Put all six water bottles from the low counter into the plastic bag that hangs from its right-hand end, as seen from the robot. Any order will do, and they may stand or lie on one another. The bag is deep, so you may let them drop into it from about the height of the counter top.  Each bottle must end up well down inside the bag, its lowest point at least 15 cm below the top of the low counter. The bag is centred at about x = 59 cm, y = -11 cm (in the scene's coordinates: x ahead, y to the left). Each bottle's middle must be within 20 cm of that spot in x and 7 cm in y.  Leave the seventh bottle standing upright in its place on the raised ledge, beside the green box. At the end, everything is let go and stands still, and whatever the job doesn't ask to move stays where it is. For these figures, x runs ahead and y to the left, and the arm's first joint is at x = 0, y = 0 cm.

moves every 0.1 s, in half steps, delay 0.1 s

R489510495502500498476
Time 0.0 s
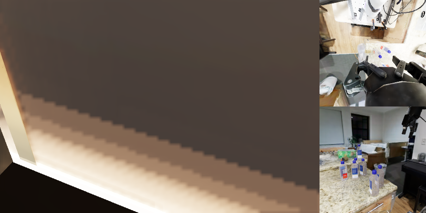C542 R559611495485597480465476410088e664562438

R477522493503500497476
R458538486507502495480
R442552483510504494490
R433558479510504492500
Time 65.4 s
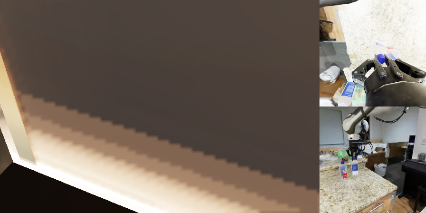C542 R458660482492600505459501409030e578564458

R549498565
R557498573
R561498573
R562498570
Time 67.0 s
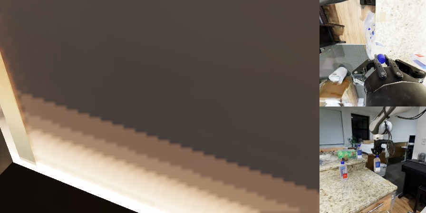C542 R494660528492600506459502409030e595556464

R546512566
R530540548
R516560530
R499554512
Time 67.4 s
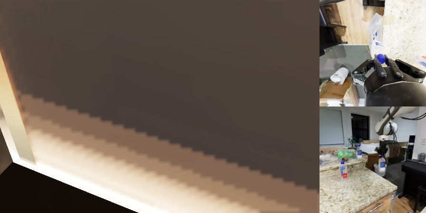C542 R503664536492600505459501409030e597555466

R488558506
R481556504
R478552505
R478548505
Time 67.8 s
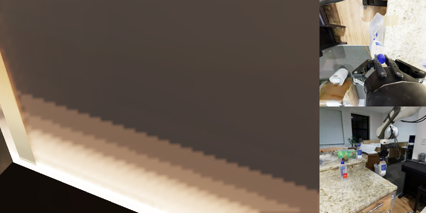C542 R504672536492600505459501409030e595556467

R478536505
R477530503
R477526503
R477526503
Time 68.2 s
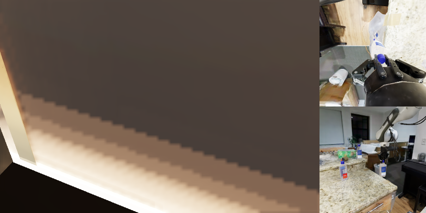C542 R504676536492600505459501409030e593557468

R477526503
R477528503
R477528501
R477522501499500504534
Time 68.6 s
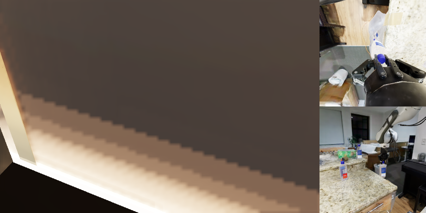C542 R504679536492600505459501409030e592558468

R477516501499500504535
R477510503499500504534
R477508503497500503525
R477508503497500503515
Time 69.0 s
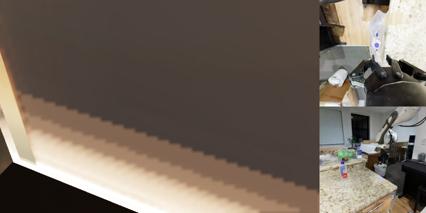C542 R504680536491599505459501409058e591558469

R481508504500500502506
R484506507
R488504508
R494500507
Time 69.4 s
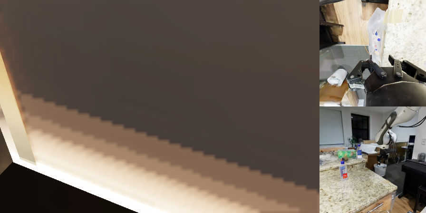C542 R501681536490599505459500409064e590559469

R499498506
R502498502
hold
R503498497
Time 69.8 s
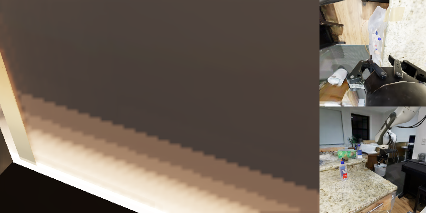C542 R501681537490599505459500409064e589559469

R503498497
R503498497
R503498497
R503498497
R503498497
R503498497
R503498497
R505498497
R502498498
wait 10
R491494488
R481490475
R463480455500502502500
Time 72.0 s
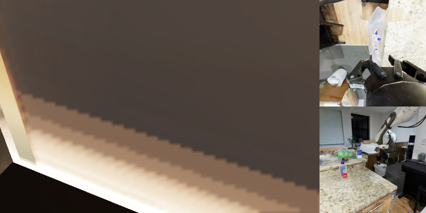C542 R500680536490599504459500409064e589559469

R450474441
R441468433502502502500
R439468433
R441468435503502503500
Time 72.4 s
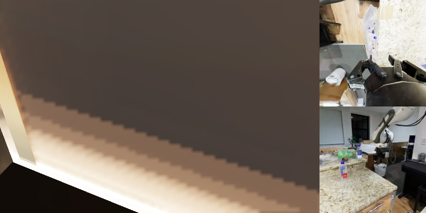C542 R492676526488599504459499409064e590558466

R442470440
R444470440503502503500
R445472442
R444472440
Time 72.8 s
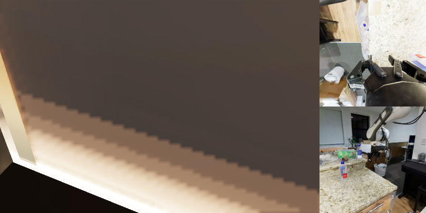C542 R484671516486599505459499409064e589558464

R444472440504502501500
R442472440
R440472439504502501500
R438474441503502503500
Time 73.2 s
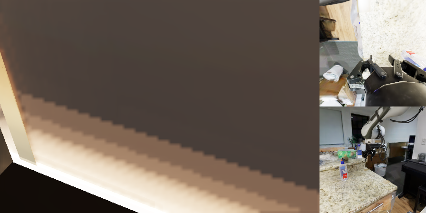C542 R475666505485599505459499409064e588558461

R437476443
R435482442503502503500
R433486442
R429494441504502501500
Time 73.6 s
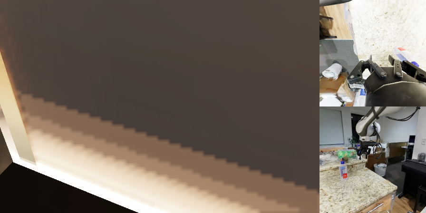C542 R468660495483598506459498409064e587558459

R426498440506502501500
R424504439
R424506439
R422508439504502501500
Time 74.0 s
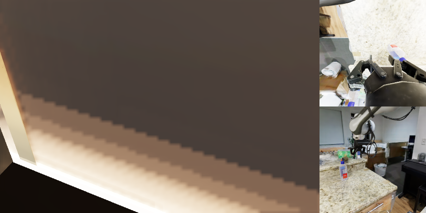C542 R459657484481598507460499409064e584560457

R420510439
R420514439
R423516441504502501500
R438518459
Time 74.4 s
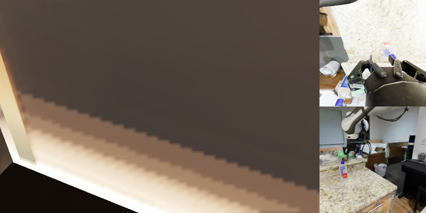C542 R450656474480598508460499409064e579563455

R442520466
R449522472
R451520472
R455520473502502500500
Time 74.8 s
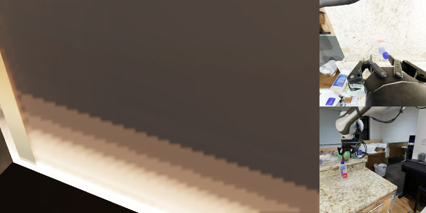C542 R445656469480598508459499409064e574566453

R462520479
R467520482
R470520487
R473520486
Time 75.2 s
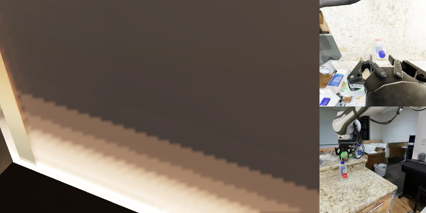C542 R441657466479597508459499409064e572567452

R471520485
R471522483504502501500
R473522484
R476522488
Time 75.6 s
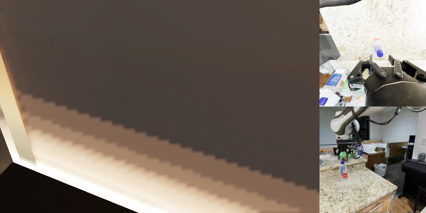C542 R440657464479597508459499409064e571568452

R479520493
R482520498
R484518500
R484518500
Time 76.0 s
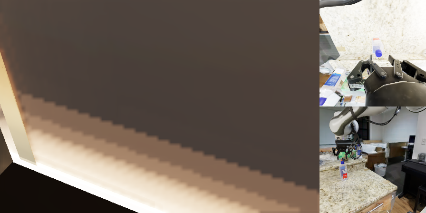C542 R439657463479597509459499409064e570569452

R486518499
R488514497
R492506498
R496500499
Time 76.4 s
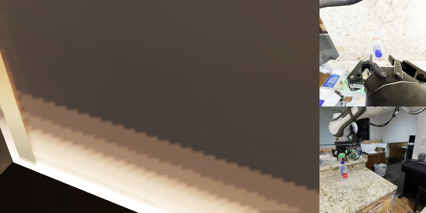C542 R437660463479597510458500409064e568571451

R498496502
R502496502
R502496500
R504498501
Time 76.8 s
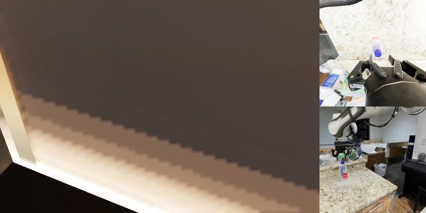C542 R436659463479597510458500409064e568571451

R504498501
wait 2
R504498501
R504498501
R504500501
R504500501
R504500501
R504500501
R504500499
R504500499
R504500499
R504514501
R503528503
R501542504
R501550506
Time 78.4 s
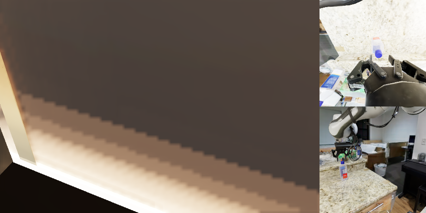C542 R437662463479597510458500409064e568571451

R496546507
R492542506
R488528506
R487520503
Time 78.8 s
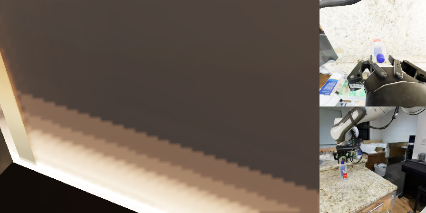C542 R439667464479597510458500409064e567571452

R487512503
R487510503
R487510501
R487510501
R487508501500500500460
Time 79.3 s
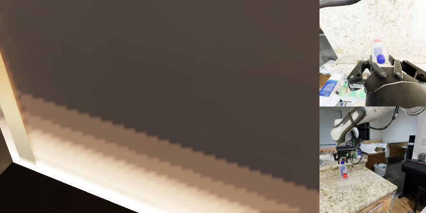C542 R438668464479597510458500409064e567572452

R487506501500500500460
R489502502500500500460
R489500502500500500460
R493498503500500500460
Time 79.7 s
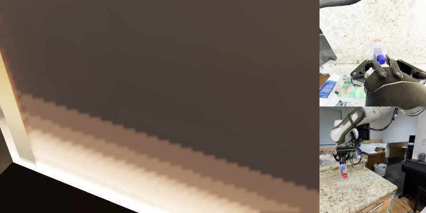C542 R437669464478597510458500409031e566572452

R498498502500500500468
R502502500500500498469
R504500501500500498469
R504500501
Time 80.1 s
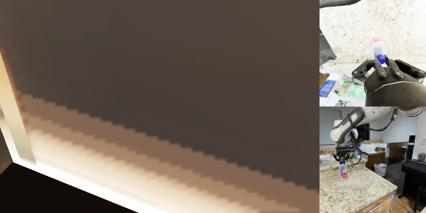C542 R436669464478597510458500409031e566573452

R504500499
R504500499
R504500499
R504482501
R502464500
R502448500
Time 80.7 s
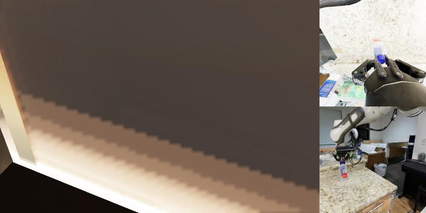C542 R437668464479597510458501409031e566573452

R502436498
R506448499
R509464498
R511480498
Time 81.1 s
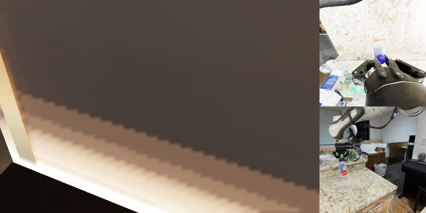C542 R436661464479597510458501409031e566572452

R511488498
R511492498
R509494498
R509496498
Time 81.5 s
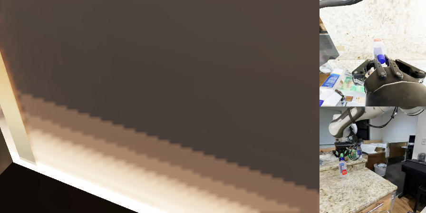C542 R436660464479597510458501409031e567572452

R509500498
R507502497
R504502499
hold
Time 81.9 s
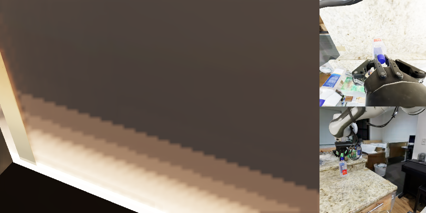C542 R437660464479597510458501409031e568571452

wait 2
R496500499
R496500499
R496500499
R496500499
R496500499
hold
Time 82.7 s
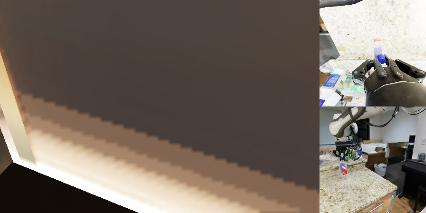C542 R437660464479597510458501409030e568571452

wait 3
R509502514
R520502529
R535500553
R549498575
R558494585
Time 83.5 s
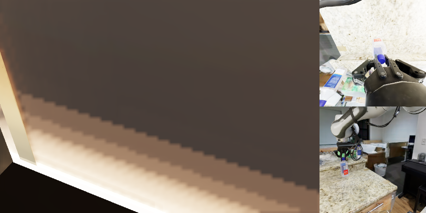C542 R440661469479597511459501409030e570569453

R564494587
R565494583
R565494576
R565494574
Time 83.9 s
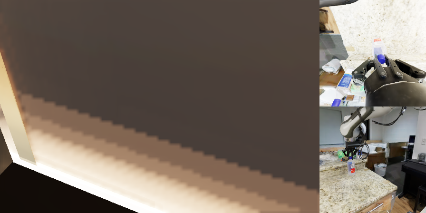C542 R448660483479597512459502409030e575565456

R563496574
R563496574
R561496575
R559494575
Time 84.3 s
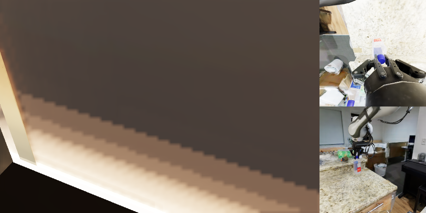C542 R457661495480597512459502409030e580562459

R559494575
R557494575
R557494575
R556492576
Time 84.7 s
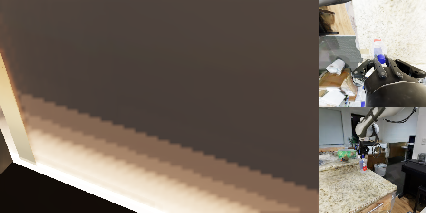C542 R465661507480597512459502409030e584560461

R554492576
R554492576
R554492576
R552492576
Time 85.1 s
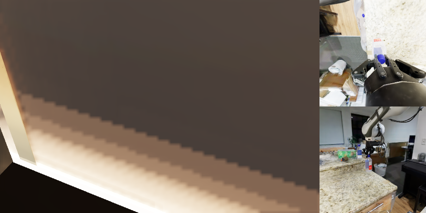C542 R474661520480597511459502409030e588559464

R552492576
R550492577
R550492577
R548500577
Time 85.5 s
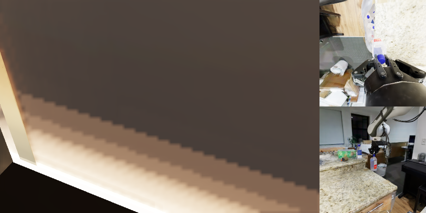C542 R482661532480597511459502409030e591558466

R547508574
R535536555
R520556537
R506552520
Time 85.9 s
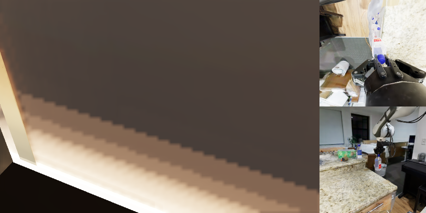C542 R490664541480597511459501409030e591558468

R493556511
R488554508
R486550507
R484544507
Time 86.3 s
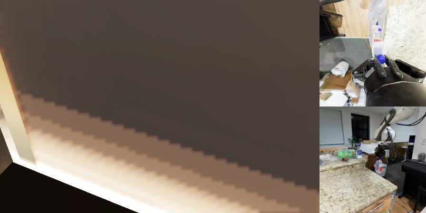C542 R491672541480597511459502409030e589559469

R484532507
R482526506
R482522506
R484520507
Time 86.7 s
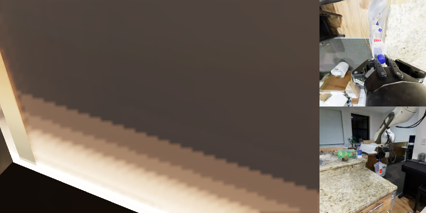C542 R491677541480597511459502409030e587560470

R484522507
R484522507
R484524507
R484518507497500503534
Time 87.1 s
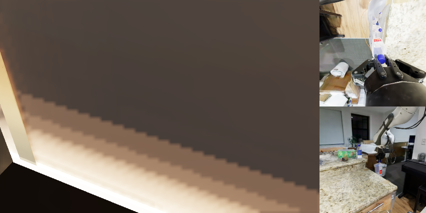C542 R491679541480597511459502409030e586561470

R484512507497500503534
R486508507497500503534
R486504507497502503525
R488504509497502503515
